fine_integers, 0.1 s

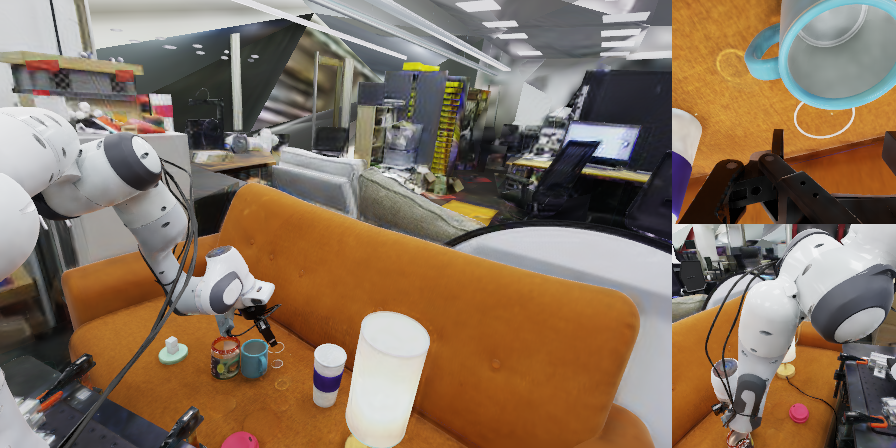R 649 28 114, 27 -26 -92, 63 78 -3, 72. Camera -75 -454 820, 87 34 -34, 39 -92 7
64905,2803,11449,9218,26198,-2273,7183

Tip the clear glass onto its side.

65017,2722,11275,9622,26265,-2229,7215
